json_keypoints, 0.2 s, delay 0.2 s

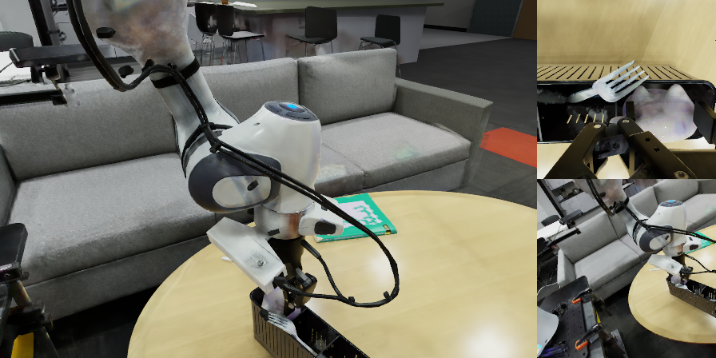R 590 -24 124, -2 5 -100, -29 95 6, 59. Camera 391 -423 601, 37 80 -48, 91 -42 0
{"arm": {"points": [591.7, -30.3, 243.4, 601.3, -61.4, 121.3, 578.2, 13.7, 125.8]}}

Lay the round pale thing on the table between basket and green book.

{"arm": {"points": [583.5, -28.4, 304.0, 590.2, -54.3, 182.2, 570.3, 10.7, 186.3]}}
